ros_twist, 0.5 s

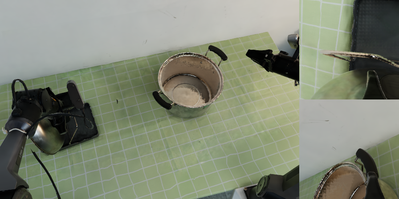R 412 -397 193, 80 49 -34, 8 -65 -75, 41. L 387 248 122, 27 -3 -96, -95 -18 -26, 36. Camera 22 52 831, 44 -11 -89, -24 -97 0

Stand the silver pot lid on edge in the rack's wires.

right_twist: {linear: {x: 0.000, y: 0.000, z: 0.000}, angular: {x: 0.00, y: 0.00, z: 0.00}}
right_gripper: {position: 0.042}
left_twist: {linear: {x: 0.000, y: 0.001, z: -0.004}, angular: {x: 0.00, y: 0.01, z: 0.00}}
left_gripper: {position: 0.054}
